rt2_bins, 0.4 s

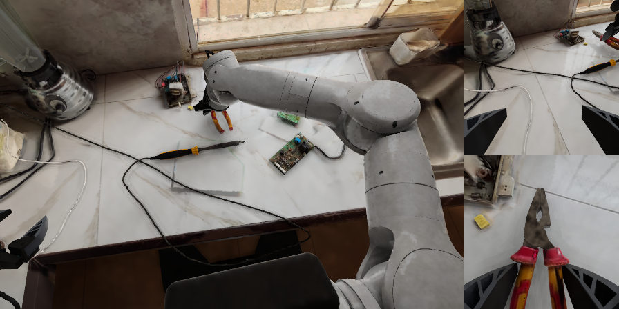R 544 -32 34, 33 9 -94, 25 -97 0, 45. L 256 411 200, 74 -30 -60, -37 -93 0, 90. Camera 97 6 733, 37 -7 -92, -19 -98 0

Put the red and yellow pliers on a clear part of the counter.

0 127 128 123 128 128 128 255 128 128 128 128 128 128 0
